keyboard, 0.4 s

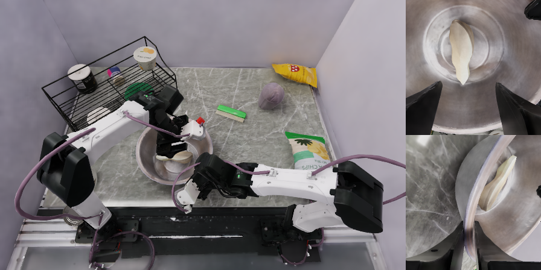R -7 760 292, -61 76 23, -54 -61 58, 15. L -89 724 381, 38 93 -2, 0 -2 -100, 73. Camera 861, 2 86 51, 100 -2 0

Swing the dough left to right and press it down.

R> x8 L> a2 r18 w5 i2 q1 l2 x1
